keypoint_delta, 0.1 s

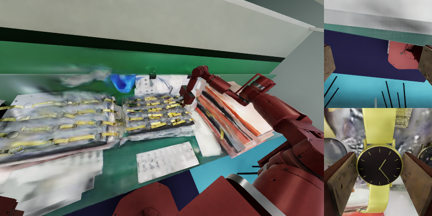R 247 502 553, -1 100 3, -30 -3 95, 38. L -467 569 -74, 10 98 -16, 89 -2 46, 74. Base. Head -28 50. Camera 683, 11 72 69, 99 -15 0

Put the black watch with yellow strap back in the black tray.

R513510509498498505505501485 L500500500 B500500500 E501500
